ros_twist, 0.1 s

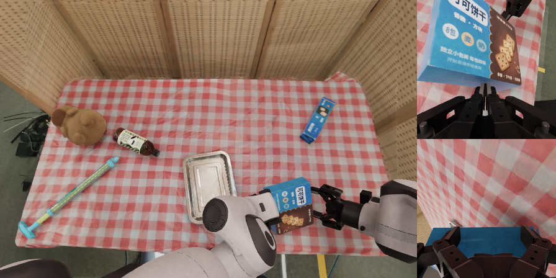R 374 -387 79, 32 66 -68, -75 -26 -60, 85. L 318 -228 101, 8 -55 -83, -94 -33 12, 2. Camera 267 -36 884, 36 2 -93, 8 -100 0

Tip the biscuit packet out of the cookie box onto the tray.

right_twist: {linear: {x: 0.001, y: 0.021, z: -0.064}, angular: {x: -0.11, y: 0.46, z: 0.02}}
right_gripper: {position: 0.085}
left_twist: {linear: {x: 0.016, y: 0.009, z: -0.047}, angular: {x: -0.01, y: 0.10, z: 0.00}}
left_gripper: {position: 0.000}
